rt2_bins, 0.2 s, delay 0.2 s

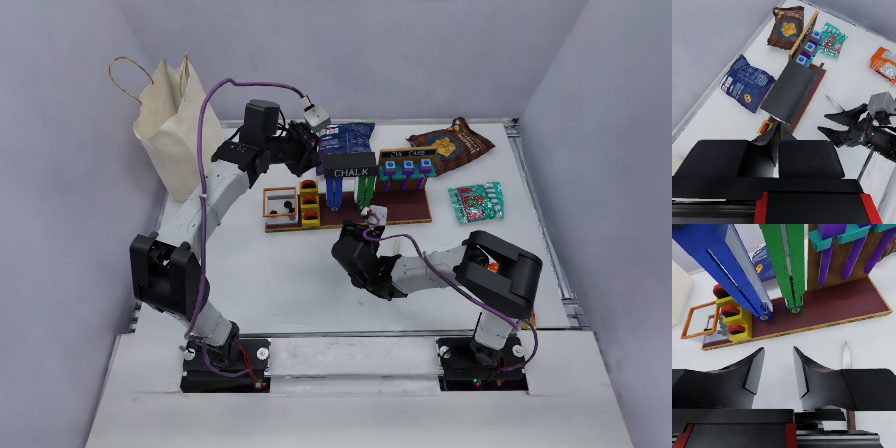R 292 -9 97, 95 2 -31, -5 -98 -21, 44. L 394 82 267, 48 -72 -50, -84 -55 -1, 0. Camera -171 40 954, 49 0 -87, -1 -100 0

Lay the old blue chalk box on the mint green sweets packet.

0 138 140 123 122 122 133 116 128 128 128 128 128 128 255
